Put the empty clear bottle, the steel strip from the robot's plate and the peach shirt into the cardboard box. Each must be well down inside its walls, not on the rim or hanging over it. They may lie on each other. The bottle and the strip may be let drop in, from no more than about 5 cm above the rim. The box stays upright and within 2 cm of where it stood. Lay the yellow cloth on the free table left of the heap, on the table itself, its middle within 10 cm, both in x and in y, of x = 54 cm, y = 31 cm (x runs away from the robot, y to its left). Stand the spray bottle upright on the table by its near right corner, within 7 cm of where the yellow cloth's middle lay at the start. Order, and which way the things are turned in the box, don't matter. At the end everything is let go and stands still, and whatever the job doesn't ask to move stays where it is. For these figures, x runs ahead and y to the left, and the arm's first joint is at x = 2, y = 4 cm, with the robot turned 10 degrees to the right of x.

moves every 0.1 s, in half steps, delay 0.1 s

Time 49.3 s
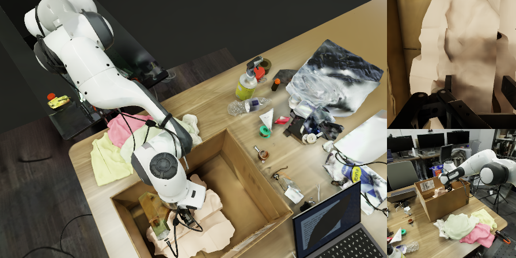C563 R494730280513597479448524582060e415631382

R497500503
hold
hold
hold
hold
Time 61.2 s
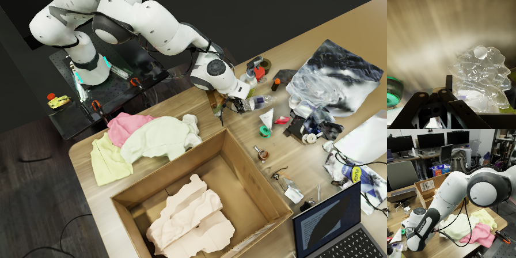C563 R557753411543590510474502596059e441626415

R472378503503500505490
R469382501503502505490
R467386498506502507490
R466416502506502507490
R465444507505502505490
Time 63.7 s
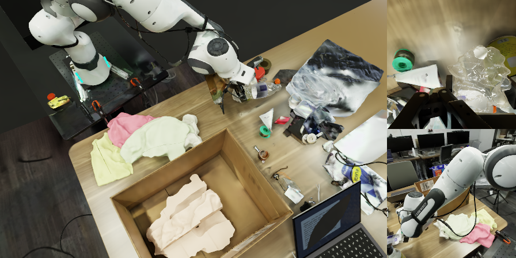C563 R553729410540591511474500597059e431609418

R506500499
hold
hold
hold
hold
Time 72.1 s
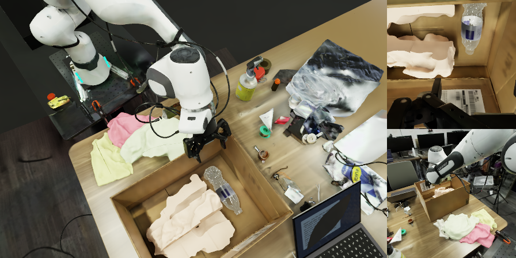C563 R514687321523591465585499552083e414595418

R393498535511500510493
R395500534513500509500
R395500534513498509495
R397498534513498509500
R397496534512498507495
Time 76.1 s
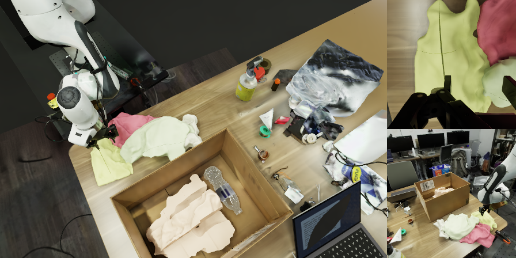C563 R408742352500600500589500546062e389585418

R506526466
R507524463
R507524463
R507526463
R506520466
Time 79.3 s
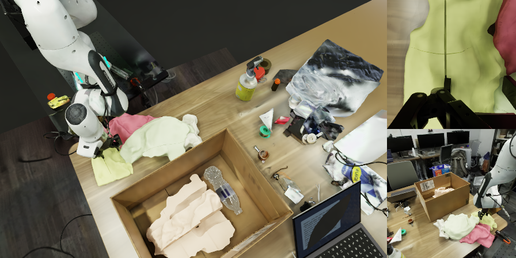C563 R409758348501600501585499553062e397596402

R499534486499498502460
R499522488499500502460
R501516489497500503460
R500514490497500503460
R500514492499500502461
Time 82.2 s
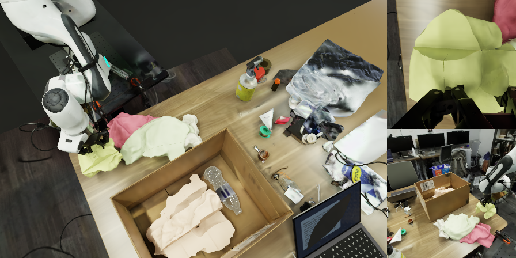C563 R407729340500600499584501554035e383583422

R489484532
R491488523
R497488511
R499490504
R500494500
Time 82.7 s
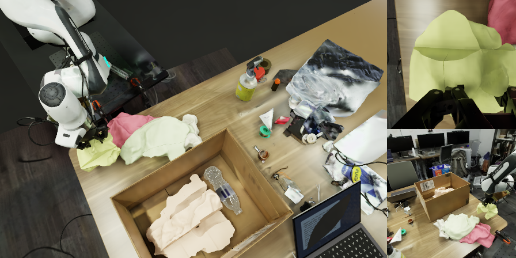C563 R405726345499600501585500553035e379582426

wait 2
R499502496
R499502496
R499502496
R499502496
R499502496
R499502496
R499502496
R513480509498496500490
R526456520498494499490
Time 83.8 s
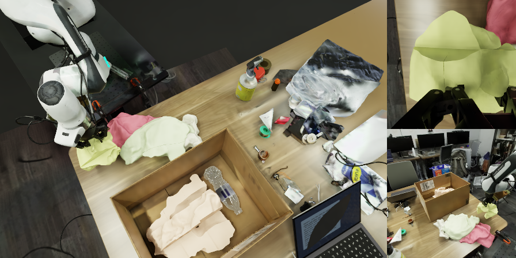C563 R405725345500600500584500554034e378581427

R544438535497492497490
R555426548499490494490
R564428560499490494490
R565434570497488495490
R568448576497488495490
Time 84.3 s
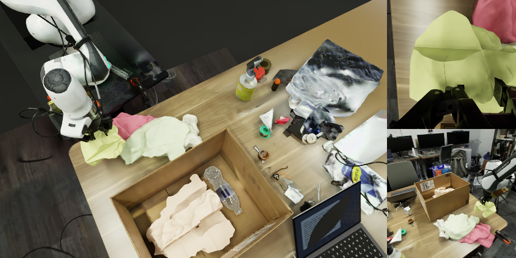C563 R413716349500600500581501559034e373580434

R569460578497490495490
R569472580497490495490
R569482578497490495490
R569488578497490497490
R569492578497490497490
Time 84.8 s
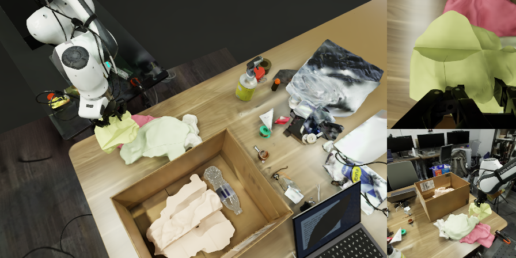C563 R426711362502600498576500564034e367579442

R570494575497490495490
R572496575499492494490
R574496574498492492490
R576496574498492492490
R578498573498492490490
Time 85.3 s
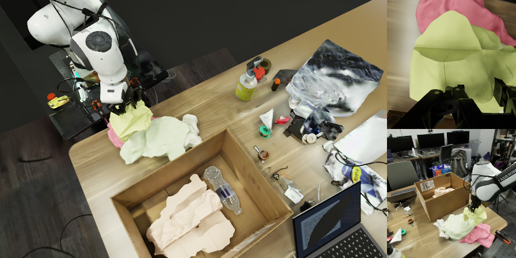C563 R439710375501600497571501570034e367579445

R580498573498494490490
R580500573498494490490
R580500573498494490490
R579502571500492490490
R579504571500492492490
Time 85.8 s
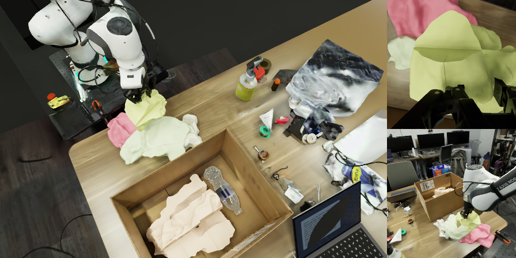C563 R452709387503600495567501575034e369579447

R581506569500494492490
R583506568500494492490
R587506567500494492490
R591506566500492494490
R591506568500492494490
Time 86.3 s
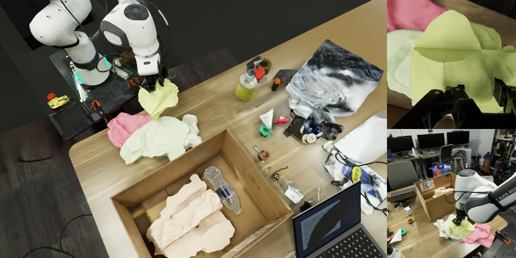C563 R464709400506600494562501579034e372579447

R593506568502492493490
R593510570502492493490
R593512568502492493490
R591522568502492493490
R591532566502492493490
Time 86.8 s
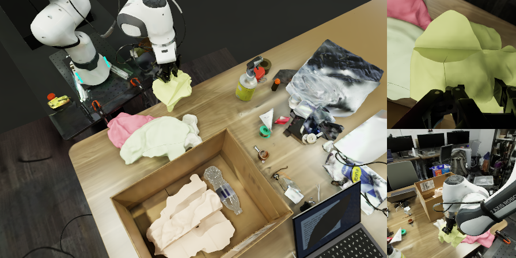C563 R476709411508599493556502583034e378579446

R589548558502492493490
R585560553501490496490
R579574542501490496490
R575586535501490496490
R567594529501490496490
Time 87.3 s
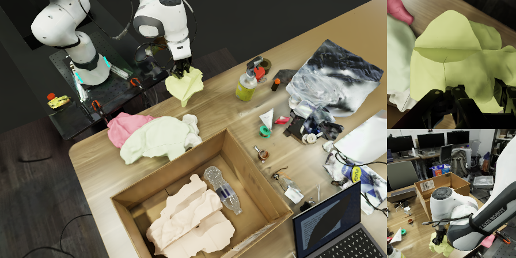C563 R490716421510599493551501586034e392581442

R562600524501490496490
R561602520500490494490
R560600518500490494490
R570592509500492492490
R579586503500494492490
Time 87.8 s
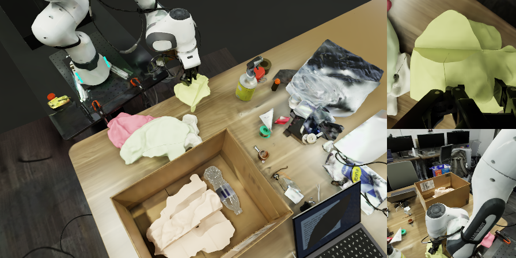C563 R498732424512599492544502590034e409587436

R593570493500496490490
R602558487499498488490
R601548483499500488490
R591542486499500488490
R568534491500500490490
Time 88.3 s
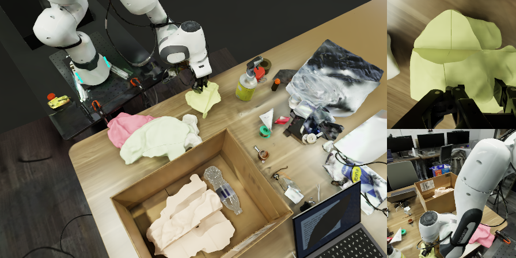C563 R512742422517598490542502591034e423596433

R552540493500500494490
R542544496500500494490
R536546497
R527544502
R528536503
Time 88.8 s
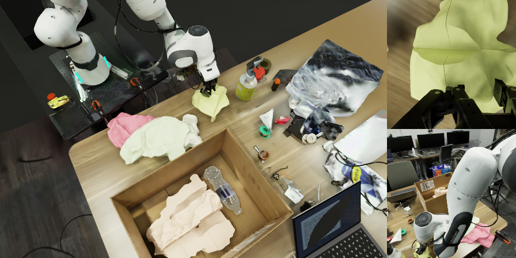C563 R520745419520597489542502591034e428601432

R530526503502500493490
R524526504e526524506
R521528503
R521528503
R520528505503500497490
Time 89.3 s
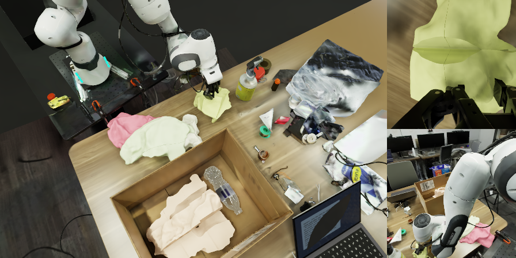C563 R524747418522597488542502591034e432604432

R516524506503500497529
R512520507503500497529
R510514508503500495529
R510510508503502495520
R508510508503502495512
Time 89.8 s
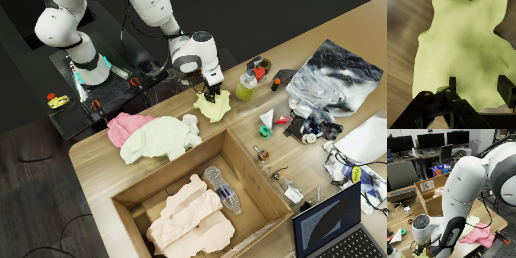C563 R526749417522597488542502591056e433606432

R506510509
R503508505
R502504501
hold
hold
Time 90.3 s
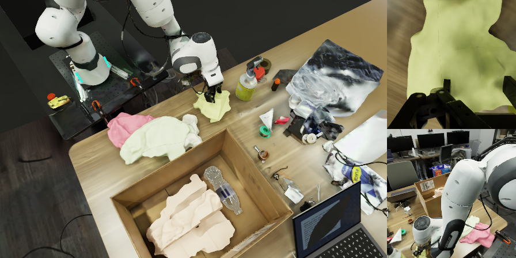C563 R527751418524597489543500590063e435607433

hold
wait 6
R493474504
R485448506
R482420509500496502500
R476400512501492504500
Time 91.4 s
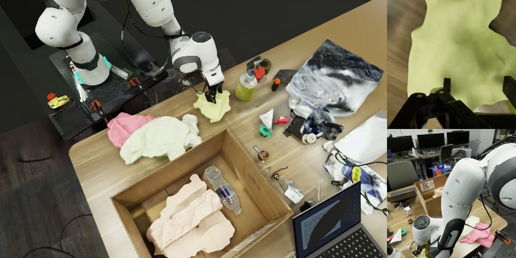C563 R528748418525596489542500591063e433606433

R472392513500484508500
R473388509501478512500
R479390507499474515500
R483394504499470515500
R491398504499468513500
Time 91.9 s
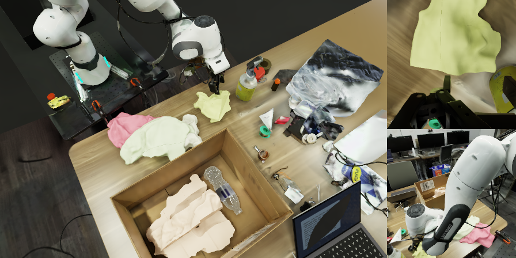C563 R529731420523597492531501595063e424597432

R497400503499466513500
R500400502497466513500
R504400501497466513500
R507400502499464515500
R509400504499464515500
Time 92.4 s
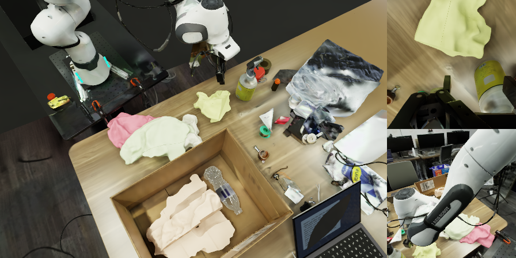C563 R531713421519598495510503599063e416592432

R518404506499462515505
R525408508499462515505
R538420513499460515500
R552428518499458515500
R567448522499458515500
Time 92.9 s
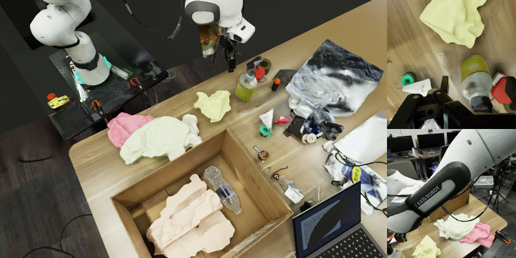C563 R535696423513599498484504599068e415591433

R580468525499460515500
R591488525499462515500
R596500523497464513500
R600508521497466513500
R599512517495468512500
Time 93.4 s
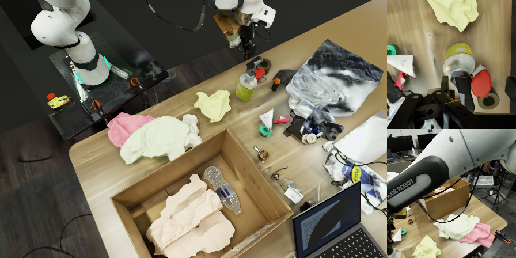C563 R548689432506600502459501591068e426599432

R575510504496478509500
R563522497496484507500
R549530488496488507500
R542534486495490505500
R531528484495494505500
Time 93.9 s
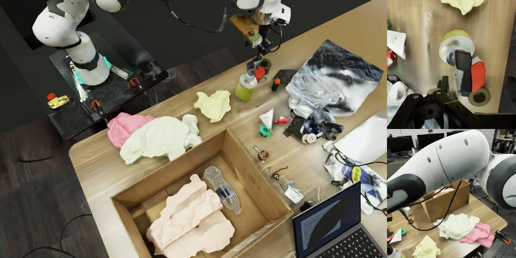C563 R560693437502600503445499584068e439612432

R520526483493496504500
R511522479493500504500
R507518478493502504500
R502516477493502504500
R502514475492502502500
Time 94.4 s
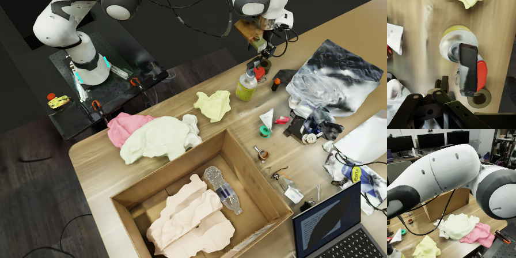C563 R563699438501600503443498582068e443619433

R500516475492502502500
R500516475492502502500
R502512475492502502500
R502506475492502500500
R504502474492502500500
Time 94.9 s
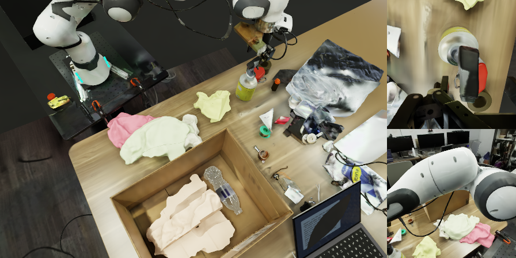C563 R563702438500600503442497582068e444620433

R504498474492502500500
R504498474492502500500
R504498474492502500500
R501500481494502500500
R499500486
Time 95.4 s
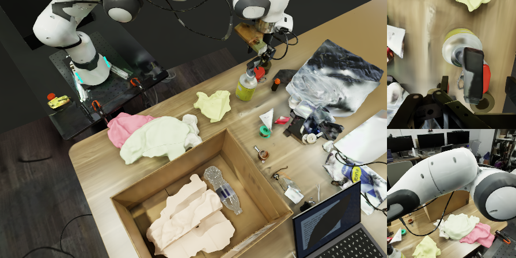C563 R563702436500600502442499581068e444620433

R498500492
R499500494
hold
hold
hold
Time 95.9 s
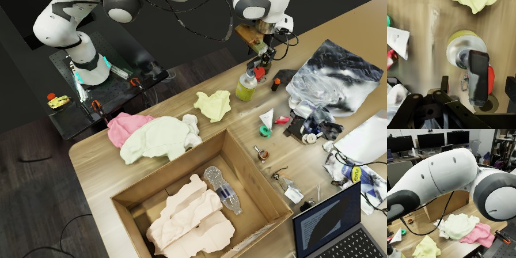C563 R563702434500600500443500582068e444621432

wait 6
R499522502500492500500
R497544505500484500500
R499562504500484500500
R501572504502488500500
R505572503501492496500
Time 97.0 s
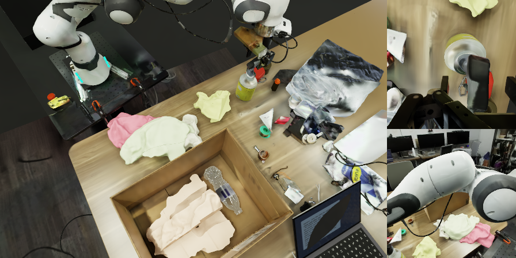C563 R562707435498600499440499580068e445622432

R506566500501494496500
R504544499500494494460
R503524497500494494460
R503508497500494494460
R501500498501494496460
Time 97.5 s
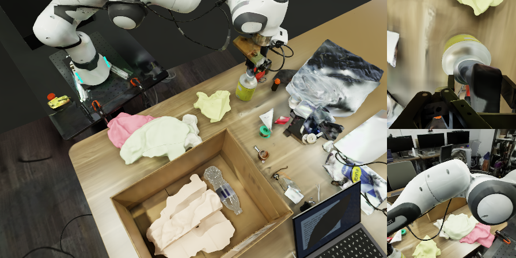C563 R563716435498600500439499580049e447626431

R501500498501494496460
R501500498499494496461
R501500498499496496461
R500502498499498496461
hold
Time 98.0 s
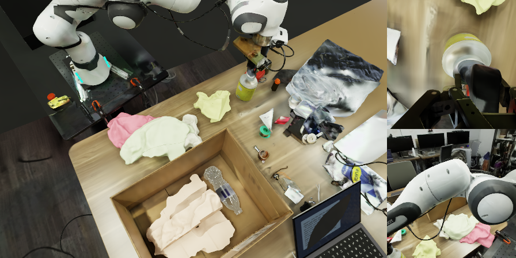C563 R563716435499600500438499578039e446625431

hold
hold
hold
R500486498
R500472498
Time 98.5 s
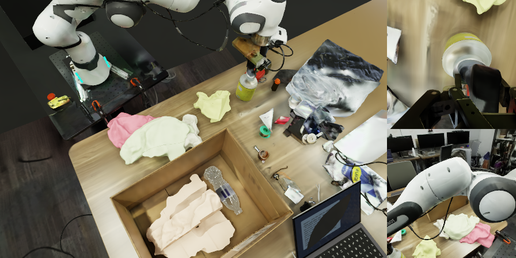C563 R563716435500600500437500578039e446624431

R500446498
R500422498
R500398500
R496384501
R495378505
R496378509
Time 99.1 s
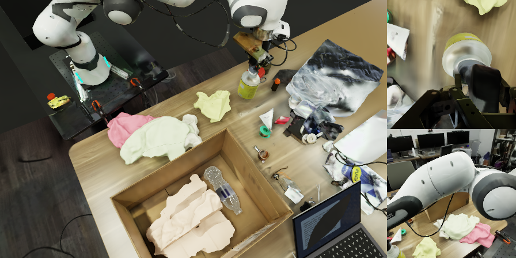C563 R563707433502600498438502578039e444621431

R496408516505500505490
R496436517505500505490
R496460517507500504490
R498472517507500504490
R498474517507500504490
